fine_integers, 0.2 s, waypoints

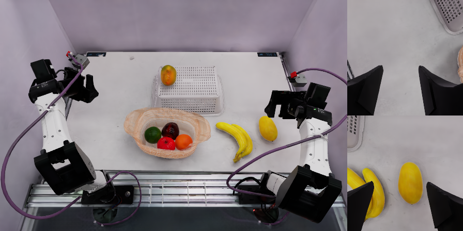R 291 -361 173, 75 13 -64, 7 -99 -12, 82. L 340 369 239, 73 -34 -59, -42 -91 1, 59. Camera -204 30 933, 52 2 -85, 0 -100 -2
29089,-36081,17298,-27298,-259,-12546,8236,34045,36874,23936,25770,-5602,13057,5898

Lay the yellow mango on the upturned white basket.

28832,-37200,14834,-26673,-1100,-12830,8372,34033,36879,23914,25802,-5591,13044,5902
